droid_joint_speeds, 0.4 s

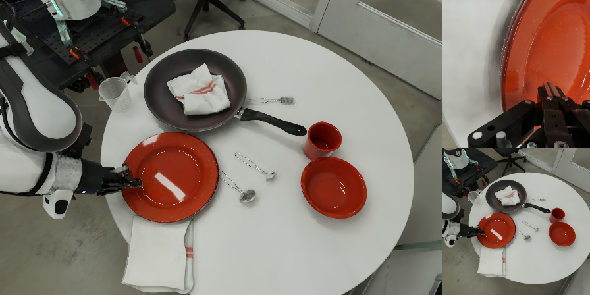R joints -56 56 24 -93 28 137 -33, 602 -279 50, 34 54 -77, 38 68 63, 0. Camera 922 -329 741, -30 35 -89, 75 67 1

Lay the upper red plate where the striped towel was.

[-0.12, 0.03, -0.07, 0.10, -0.06, -0.16, -0.08, 0.75]
